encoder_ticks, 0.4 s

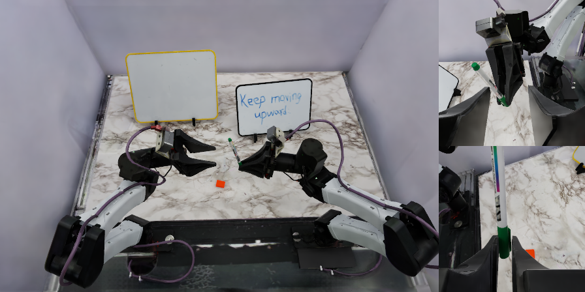R joints 32 59 21 36 -47 12, 184 -34 212, 19 98 -1, 95 -18 -24, 13. L joints -22 59 23 73 63 -34, 167 68 310, 1 -96 27, -100 0 1, 43. Camera -175 50 956, 50 -1 -87, -2 -100 0
2410,2721,2292,2460,1512,2180,13,1795,2721,2308,2881,2765,1657,43

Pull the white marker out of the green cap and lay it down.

2459,2787,2343,2673,1436,2188,0,1795,2721,2308,2881,2765,1657,44
